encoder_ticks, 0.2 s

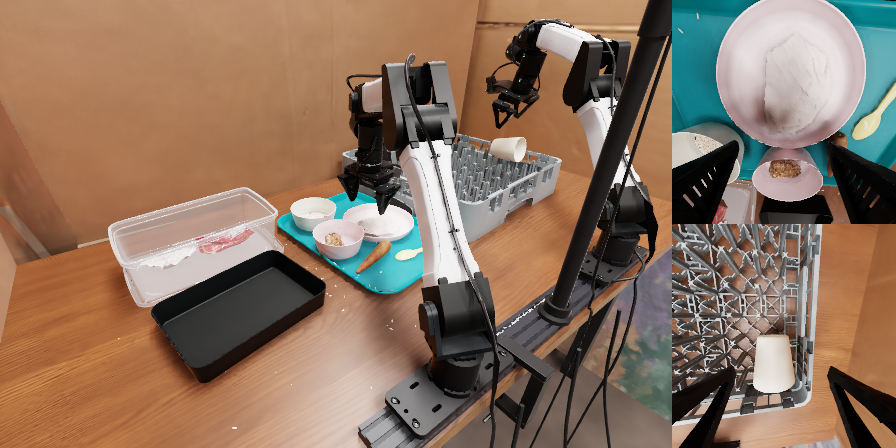R joints -30 132 143 -87 0 -34, 430 -493 209, 23 -14 -96, 7 -99 16, 93. L joints -24 133 118 -74 -1 54, 420 67 89, 2 0 -100, -98 -18 -2, 92. Camera -173 564 475, 72 -49 -50, -57 -82 -1
1709,3548,3677,1057,2043,1666,93,1773,3556,3390,1208,2042,2665,92

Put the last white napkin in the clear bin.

1709,3548,3677,1057,2043,1666,93,1749,3574,3388,1210,2039,2638,93
